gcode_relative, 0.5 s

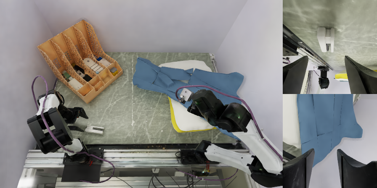R 176 -276 295, 73 -6 -68, 61 -38 69, 45. L 164 322 74, -7 -29 -95, 99 -16 -2, 73. Camera -182 40 963, 52 -3 -85, -1 -100 4

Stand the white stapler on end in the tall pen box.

T2 G91 G1 X0.1 Y0.3 Z-0.6 A-0.1 B0.0 C-0.1 S72.8
